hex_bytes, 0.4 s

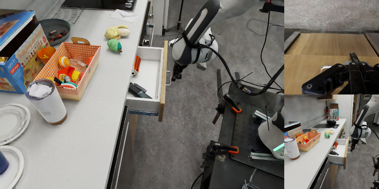R 165 728 704, -18 98 3, -9 1 -100, 0. Camera 809, 0 77 64, 100 0 0

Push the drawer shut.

4597FA8E97FB736807FF0
